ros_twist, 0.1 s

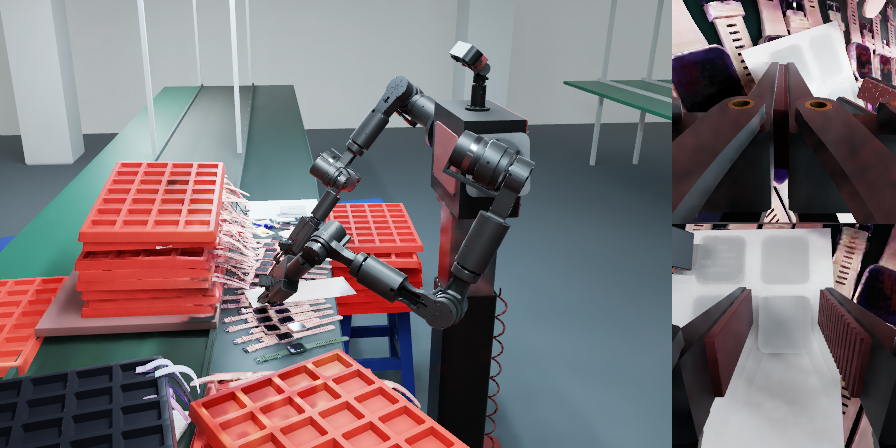R 518 34 35, 59 17 -79, 28 -96 0, 40. L 540 118 33, 36 -67 -65, -19 -73 66, 0. Camera 510 1776 855, -10 -93 -34, -99 10 0

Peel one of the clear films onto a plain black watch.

right_twist: {linear: {x: 0.001, y: 0.004, z: -0.002}, angular: {x: 0.00, y: 0.00, z: 0.00}}
right_gripper: {position: 0.040}
left_twist: {linear: {x: 0.000, y: 0.000, z: 0.000}, angular: {x: 0.00, y: 0.00, z: 0.00}}
left_gripper: {position: 0.000}
